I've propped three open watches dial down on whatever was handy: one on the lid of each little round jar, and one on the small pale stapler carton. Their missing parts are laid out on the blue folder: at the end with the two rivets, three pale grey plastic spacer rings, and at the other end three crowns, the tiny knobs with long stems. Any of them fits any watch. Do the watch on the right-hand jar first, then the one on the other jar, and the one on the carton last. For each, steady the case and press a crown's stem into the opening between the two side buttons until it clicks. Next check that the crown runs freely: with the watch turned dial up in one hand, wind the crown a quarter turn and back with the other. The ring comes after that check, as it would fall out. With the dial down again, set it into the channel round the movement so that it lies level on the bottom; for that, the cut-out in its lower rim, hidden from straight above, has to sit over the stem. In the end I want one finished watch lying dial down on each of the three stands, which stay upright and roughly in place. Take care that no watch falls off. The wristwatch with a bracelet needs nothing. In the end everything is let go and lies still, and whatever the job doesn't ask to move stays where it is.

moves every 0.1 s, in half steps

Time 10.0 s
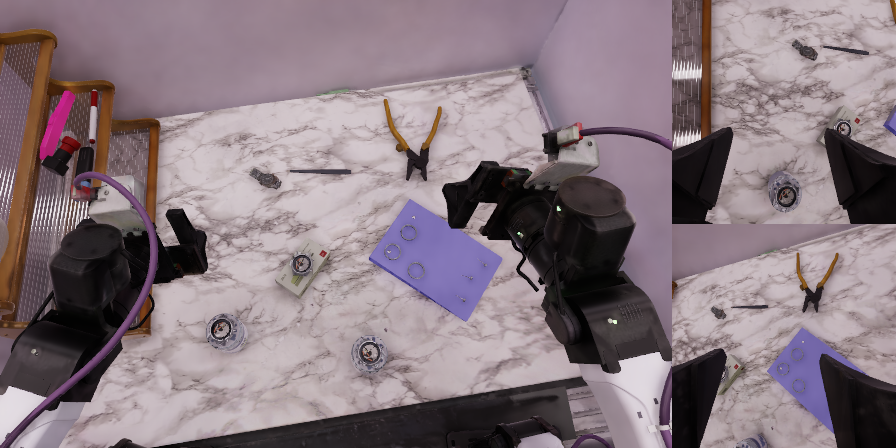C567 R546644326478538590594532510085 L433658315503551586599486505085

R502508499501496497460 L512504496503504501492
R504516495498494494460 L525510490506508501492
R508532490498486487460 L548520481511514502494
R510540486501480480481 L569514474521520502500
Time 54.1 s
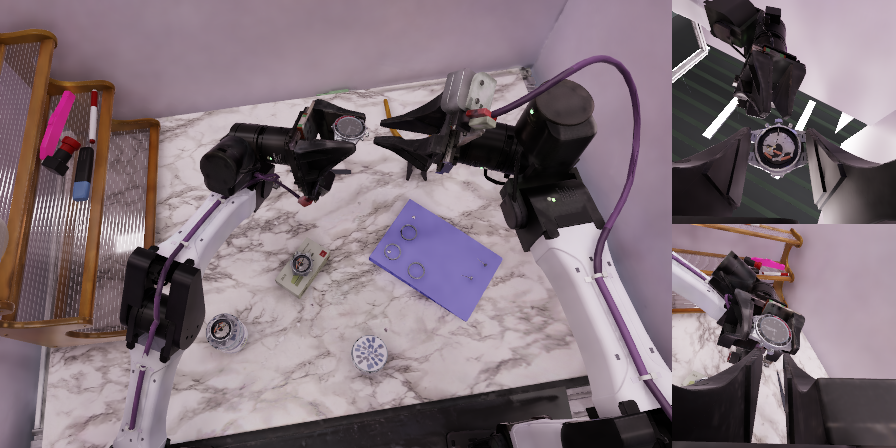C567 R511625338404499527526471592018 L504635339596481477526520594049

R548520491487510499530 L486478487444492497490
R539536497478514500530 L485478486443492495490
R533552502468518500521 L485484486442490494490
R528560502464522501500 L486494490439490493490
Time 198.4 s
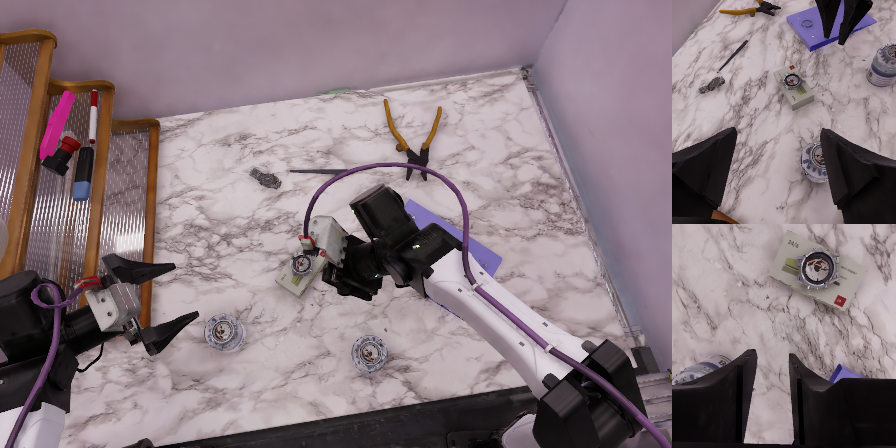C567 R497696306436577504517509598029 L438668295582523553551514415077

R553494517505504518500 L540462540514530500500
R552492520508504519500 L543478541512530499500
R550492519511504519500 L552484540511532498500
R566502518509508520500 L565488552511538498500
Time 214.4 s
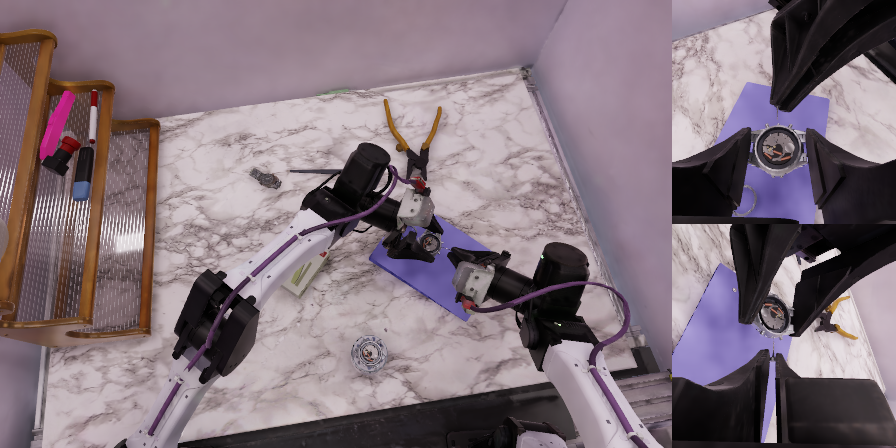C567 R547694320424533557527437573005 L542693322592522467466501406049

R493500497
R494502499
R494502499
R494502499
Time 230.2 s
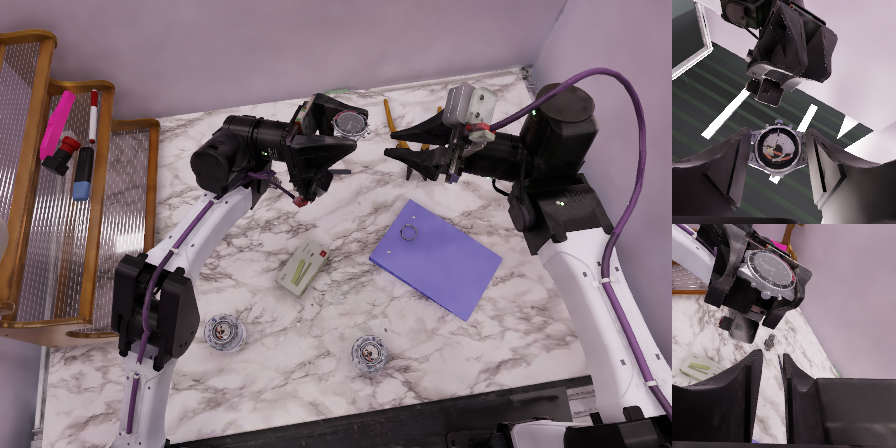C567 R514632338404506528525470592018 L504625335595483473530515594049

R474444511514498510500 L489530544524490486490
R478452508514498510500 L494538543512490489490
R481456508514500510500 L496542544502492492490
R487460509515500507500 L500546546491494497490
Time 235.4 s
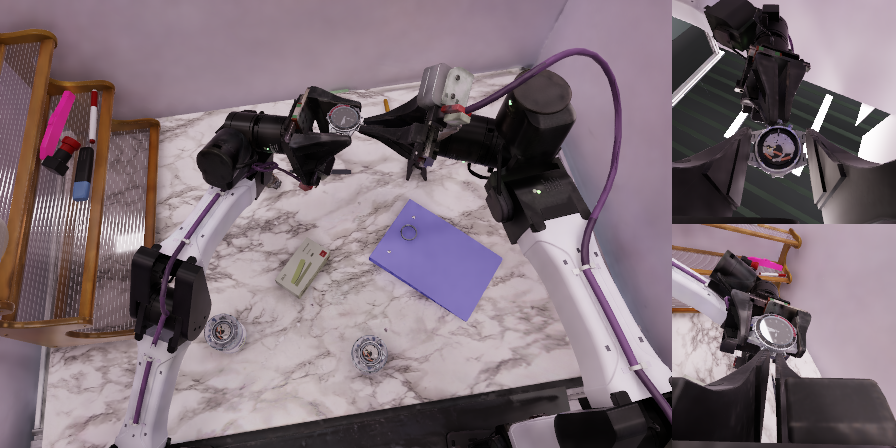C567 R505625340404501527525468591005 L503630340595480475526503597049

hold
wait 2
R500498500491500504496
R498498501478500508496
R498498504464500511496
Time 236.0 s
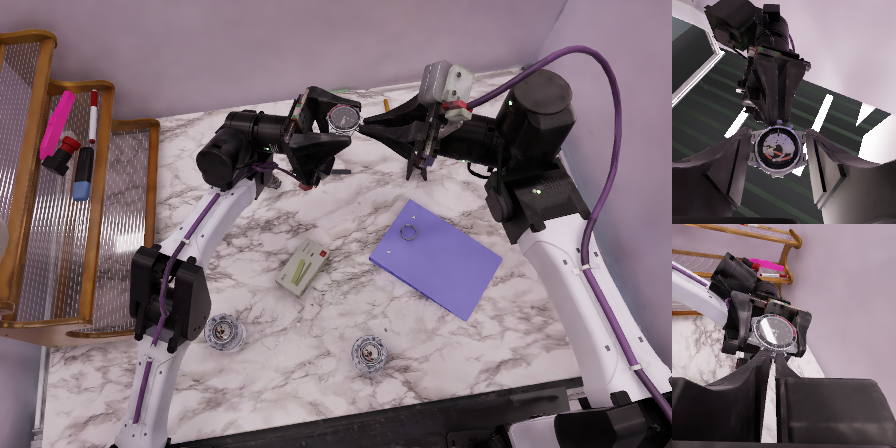C567 R505625340404500527526472592005 L503630340595480475526503597049

R497498507453500513496
R500498510444500514496
R500498510440500515496
R502500506438498516496
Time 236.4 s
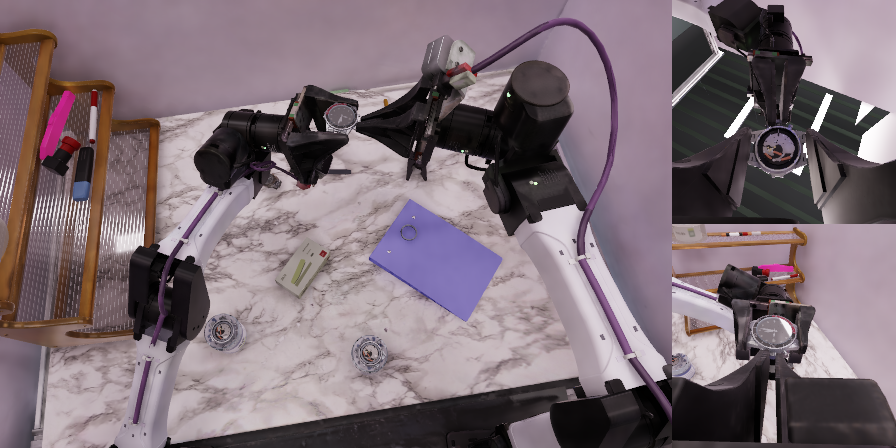C567 R504625341404500528527495596005 L502630341595480476525503597049

R502500503436498517496
R502500503434498517496
R502500503434498517496 L503500498
R502500503434498517496
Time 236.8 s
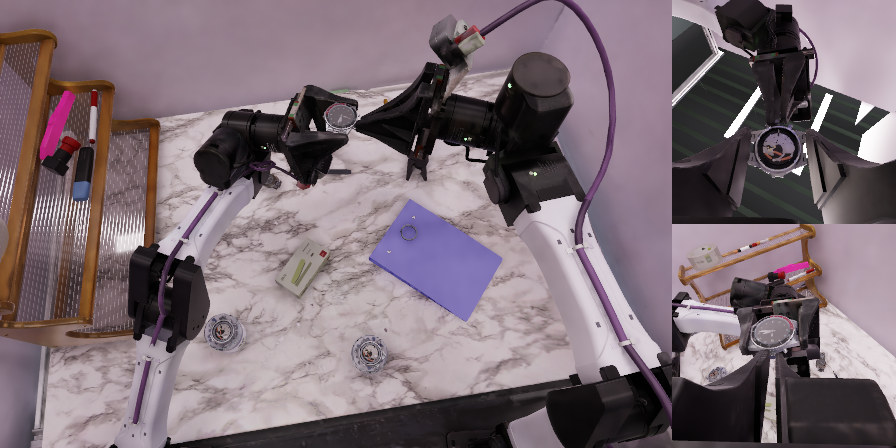C567 R504625341404500528527521594005 L502630341595480476525503597049

R502500503434498517496
R502500503435498516496
R502502503435498516496
R502502503436498517496
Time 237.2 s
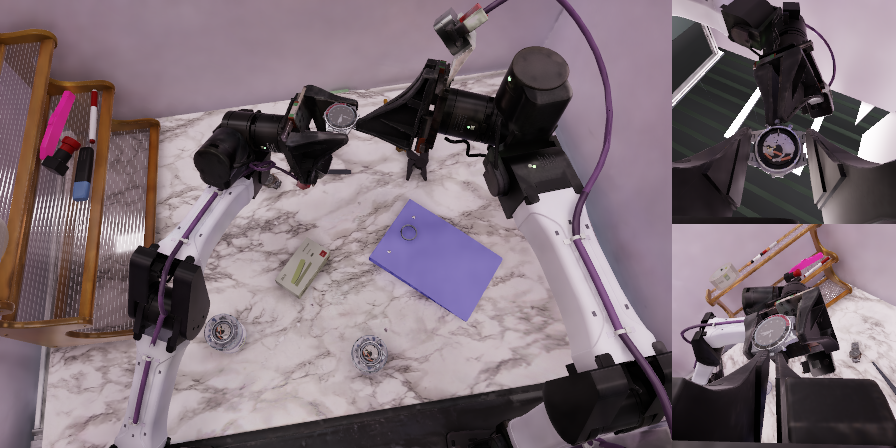C567 R504625342404500528524552582005 L502630341595480476525503597049

R502502503436498517496
R502502503436496517496
R502502503436496517496
R502504503436496517496
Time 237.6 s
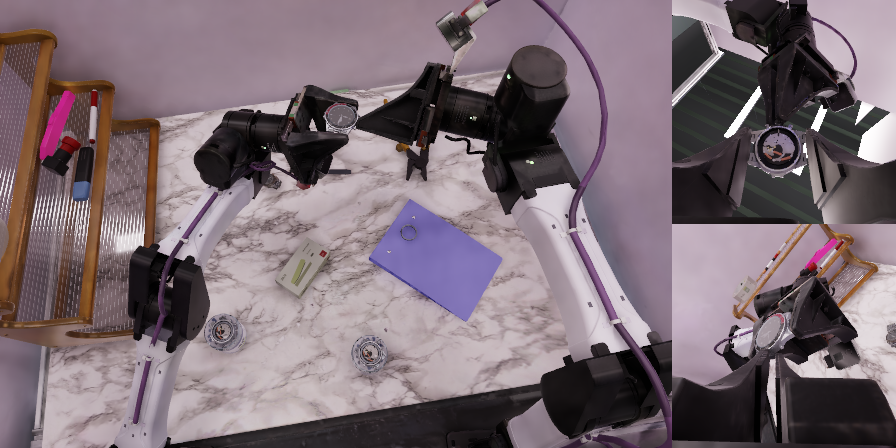C567 R504626342404500528519575564005 L502630341595480476525503597049

R502504503436496517496
R502504503436498517496
R502504503436498517496
R502504503443498515496
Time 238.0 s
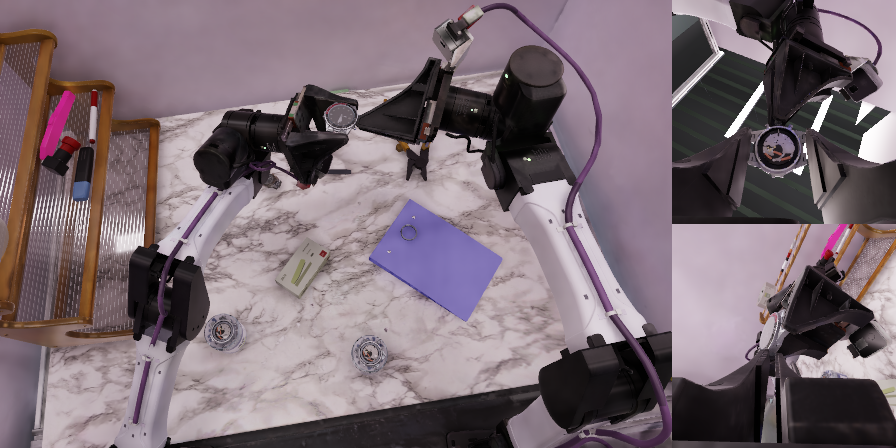C567 R504626342404501527512591540005 L502629341595480476525502597049

R502506503449498514496
R503508505464498511496 L503504501
R503508505477498506496 L501506502
R502506503498500501496 L501506502
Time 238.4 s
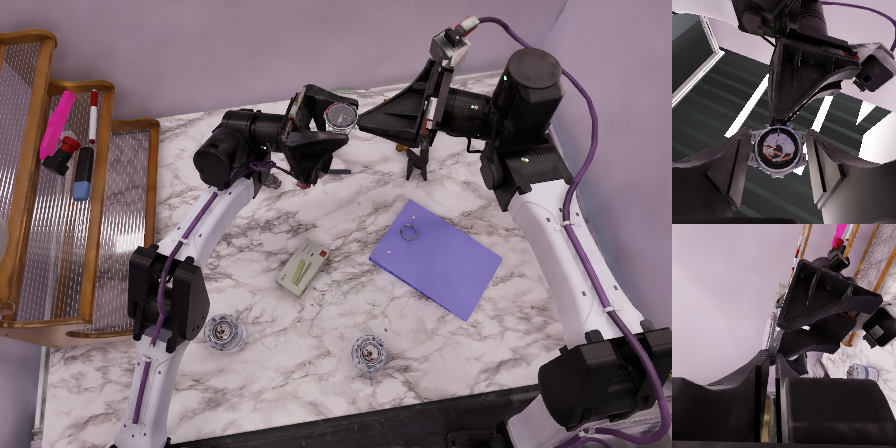C567 R504626342404501527507597525005 L502629341595480476525502597049

R502506503514500495496 L501506502
R499504503532500490496 L501504502
R498504501547498487496 L501504502
R500502500555500484496 L501504502
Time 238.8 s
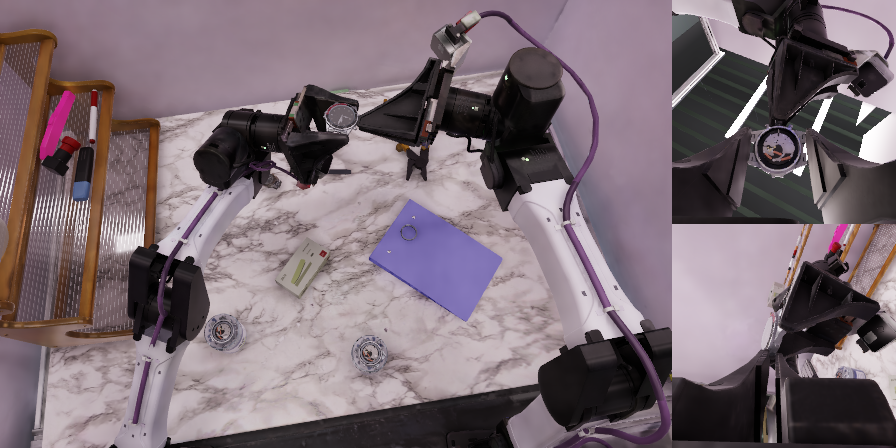C567 R504626342403500526510593536005 L502629341595481476525503597049

R500500500558500482496
R500500500561500482496
R501498497562502481496
R499498496561502480496
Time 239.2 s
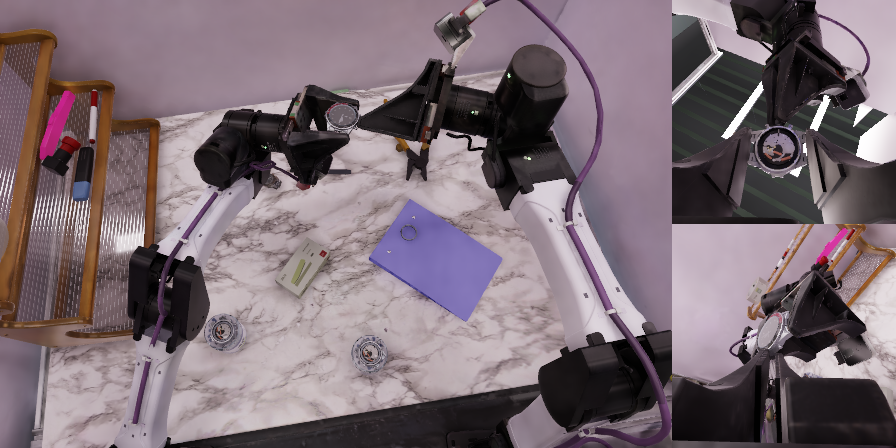C567 R505626342403499525515578561005 L502630341595481476525504597049

R499496496561504480496
R498496494560504481496
R498498494560504481496
R498498494560504481496
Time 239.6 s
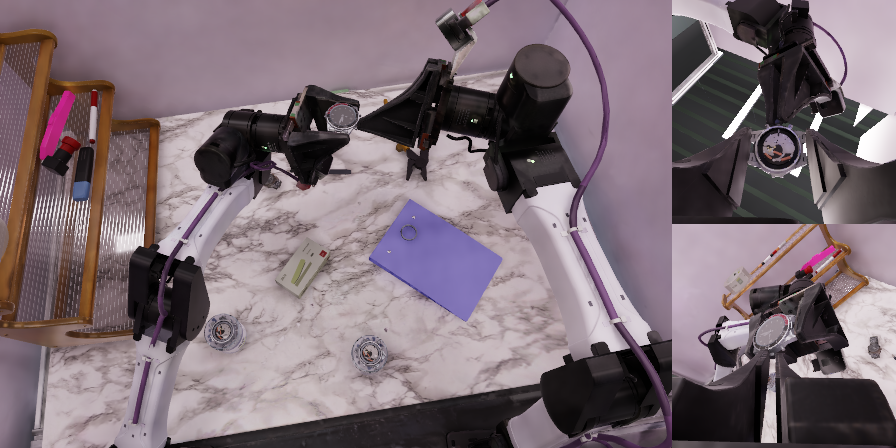C567 R505626342403499525520556580005 L502630341595481476525504597049

R498498494560504481496
R498498494560504481496
R498500494560506481496
R498502494560506481496
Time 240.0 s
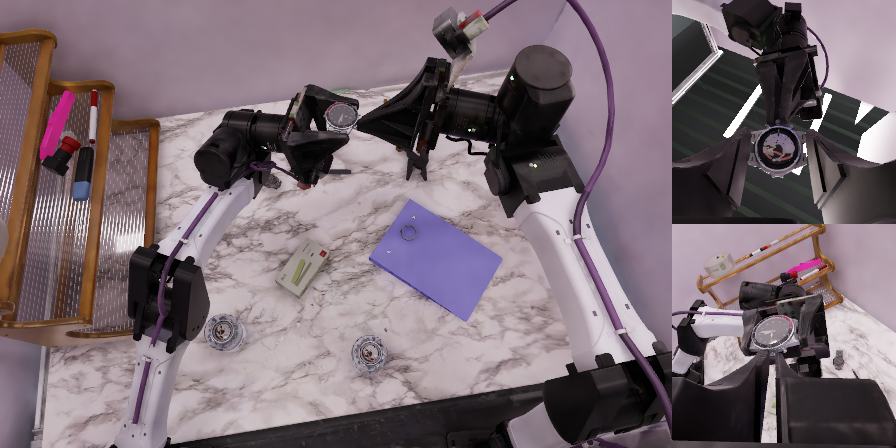C567 R504625341403499524523530593005 L502629341595480476525503597049

R498504494561506482496
R499504496560506481496
R499504496560504481496
R498504494561504482496
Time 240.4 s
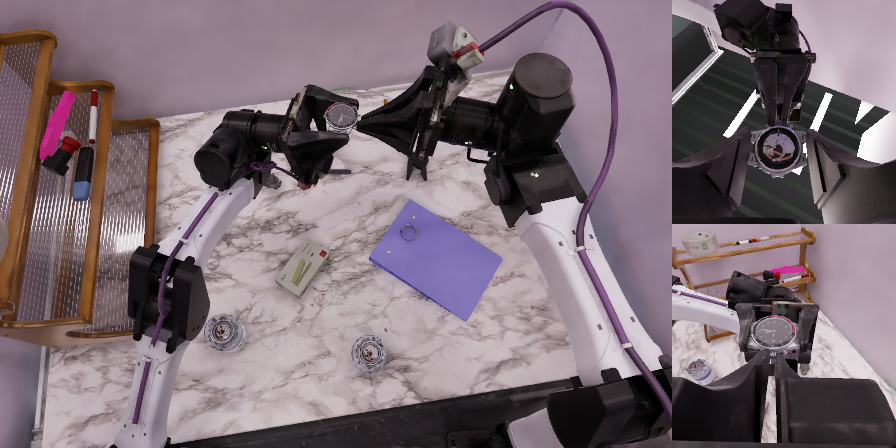C567 R504624341403499525525505597005 L502629341595480476525503597049

R498506494561504482496
R498506494555504484496
R498504494549504483496
R498504497534502489496
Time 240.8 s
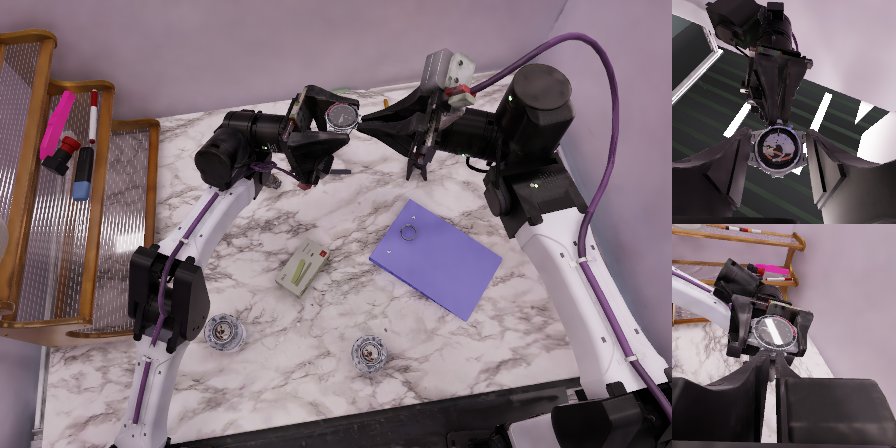C567 R504624341403499525525477594005 L502629341595480476525503597049

R498504497522502492496
R498504497511504495496
R498504497507504495496
R499504498505504497496
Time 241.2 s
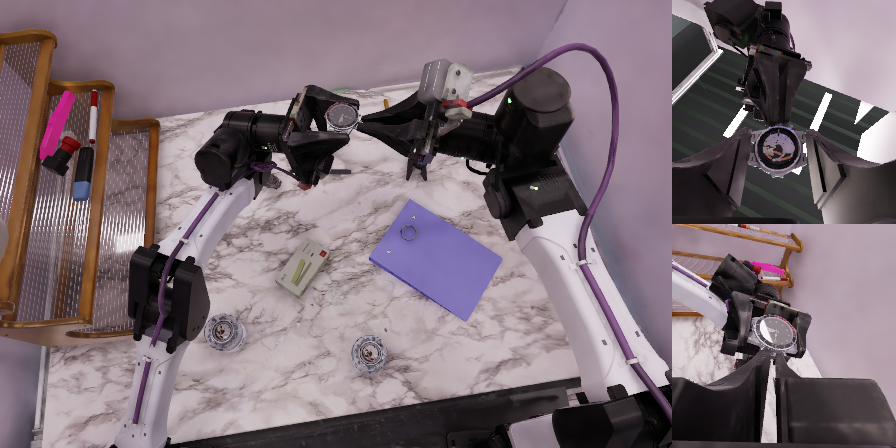C567 R504624341403499525524469592005 L502629341595480476525503597049

R499504498
R499504498
R499504498
R499504498
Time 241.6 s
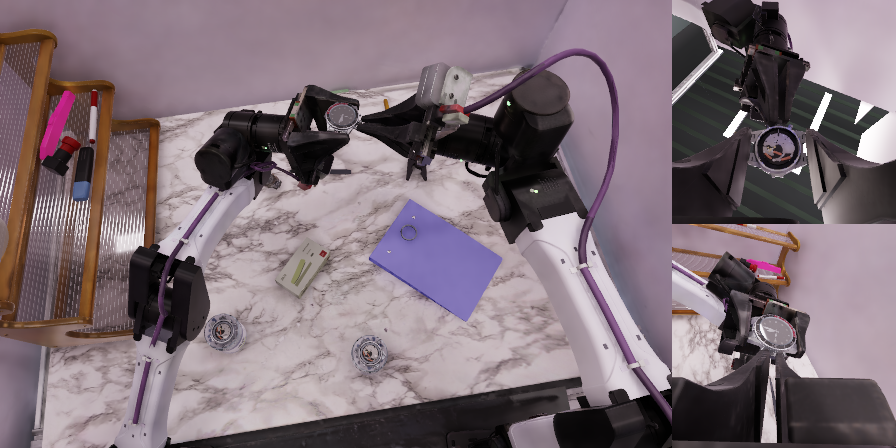C567 R504624340404500527525466591005 L502629341595480476525503597049

R499504498
R499504498
R499504498
R499504498
R499504498
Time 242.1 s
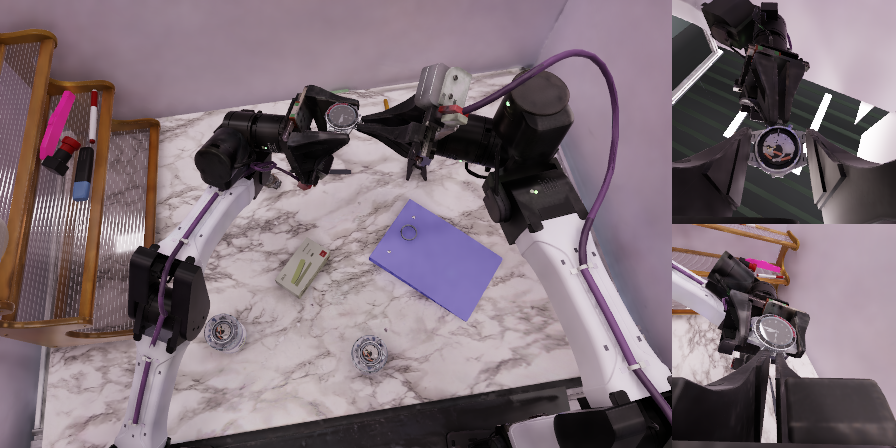C567 R504624340404500527526467591005 L502629341595480476525503597049

hold
R499502498497498499514
R499502498497498499514
R499502498497498499512
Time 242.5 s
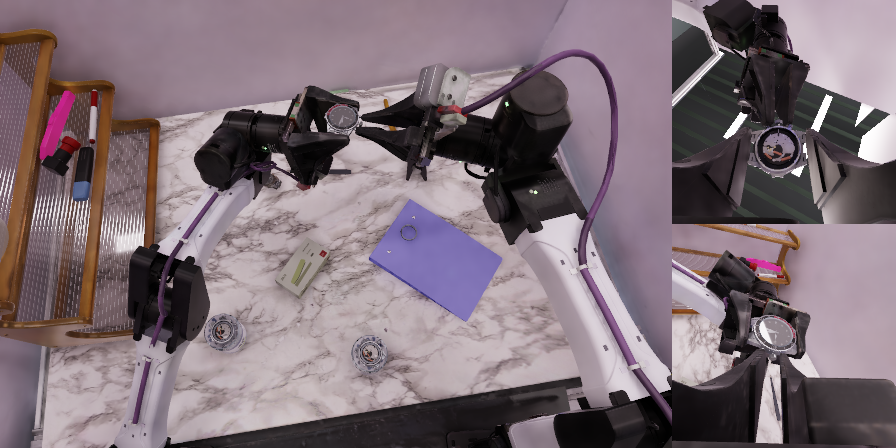C567 R504625340404500527525467591013 L502630341595481476526503597049

R502500499498498501505
R502500499498498501505
R502500499498498501505
R500500500498498501505
R500500500498500501505
R510500500498500501505
R520500498498500501505
R543500492500500500505 L498498501496498501490
R562502484500500500505 L497498502491498501490
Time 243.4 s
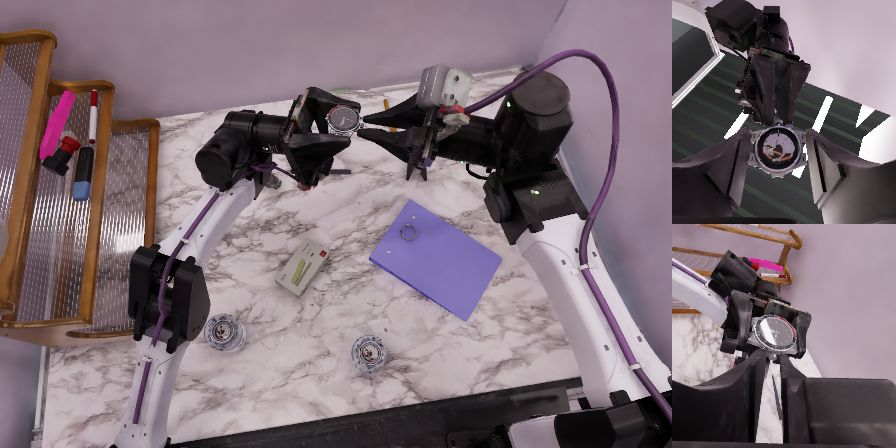C567 R506626340404501526525469592015 L503631340595482475526504596049

R574504483494504499505 L493500505481498504490
R571496480491504501500 L485488503475498505490
R547502477481506504531 L479482495464496508490
R531518481466510504531 L474478491456496511490
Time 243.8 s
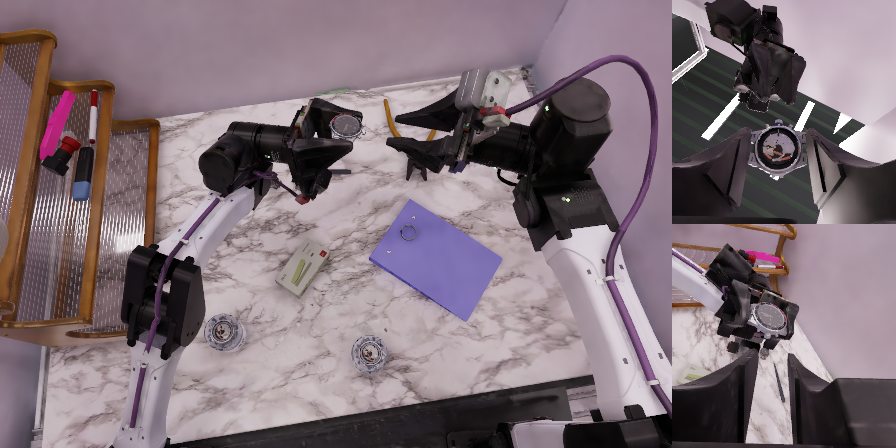C567 R515627339405502530528473592037 L503636340596483478526520595049

R519534489455516505522 L470484489450496512490
R518540497449520506500 L470488492450496512490
R517542500446524506500 L471502496446496513490
R517542500444526507500 L471514503444494514490
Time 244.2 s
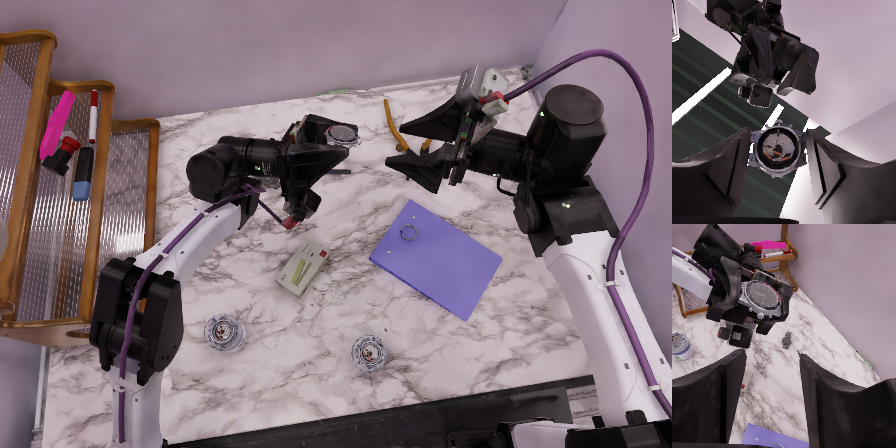C567 R516633337406507535535496594048 L501636336597485481524543587049

R517538500446526506500 L467518506441494514490
R520538501447528508500 L466520507441494514490
R520538501449528506500 L463518506441492514490
R520538501449530506500 L463522503441492514490
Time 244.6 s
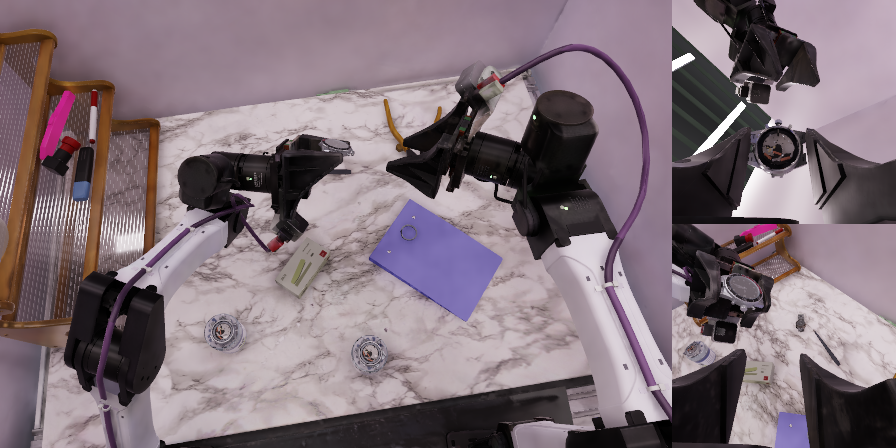C567 R518639338410514542544518588048 L499640334598488484520564574049

R520536501449530506500 L463526503439492513490
R520536501449532506500 L463526503440492512490
R519538499450530505500 L465532505439492513490
R517540500450532505500 L465538505439492513490
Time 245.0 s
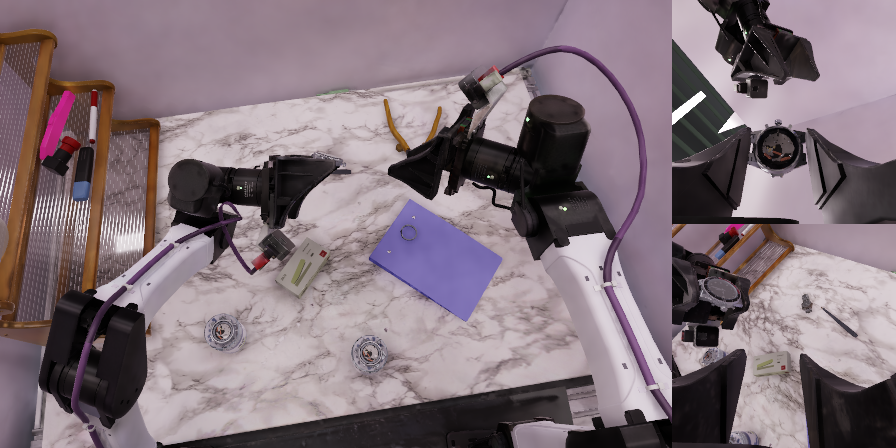C567 R520645338417524550555542572048 L496645332599492489513584552049

R517540500450532505500 L466540504438492512490
R517542500450532505500 L467542501438492512490
R514544500450532505500 L467546498436492513490
R513548501450532505500 L467546498436492513490
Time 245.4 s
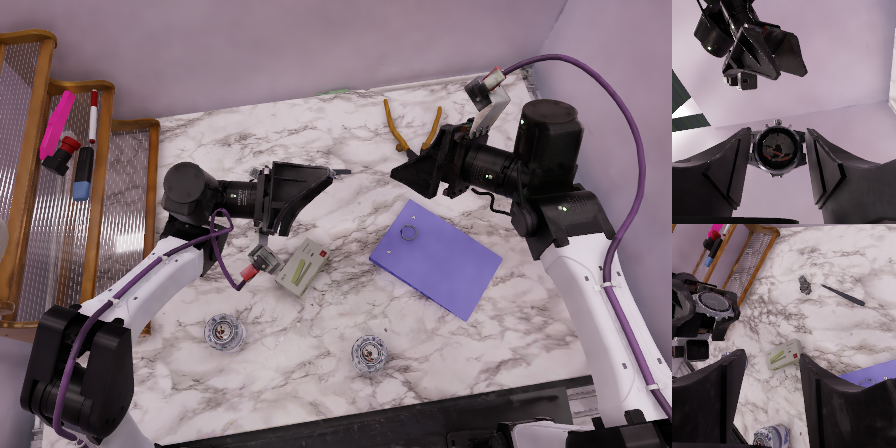C567 R522650338423533554562557554048 L493651330600495492507595530049

R514550503450534505500 L466546497438492512490
R513554505449534504500 L466548497438492512490
R515560507449534504500 L468554496436492513490
R513562508448534502500 L469556494436494513490
